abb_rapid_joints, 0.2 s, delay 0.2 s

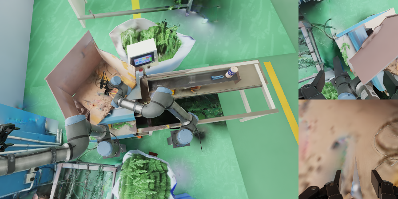R joints -35 -135 -76 -29 103 -22, 547 326 24, 9 53 -85, 98 -18 -1, 48. L joints 9 -95 -35 -146 80 36, 124 713 555, 19 -7 -98, 87 -45 20, 87. Camera -48 -25 1447, 30 -4 -95, -14 -99 0
T_ROB_R: MoveAbsJ [-35.0,-135.1,-75.8,-29.4,103.2,-21.7], vmax, fine, tool0;
T_ROB_R: g_MoveTo 48.2;
T_ROB_L: MoveAbsJ [8.9,-94.5,-35.2,-145.6,79.7,35.8], vmax, fine, tool0;
T_ROB_L: g_MoveTo 87.4;

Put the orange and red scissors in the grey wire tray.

T_ROB_R: MoveAbsJ [-34.9,-135.2,-75.8,-29.3,103.0,-21.7], vmax, fine, tool0;
T_ROB_R: g_MoveTo 0.3;
T_ROB_L: g_MoveTo 87.5;
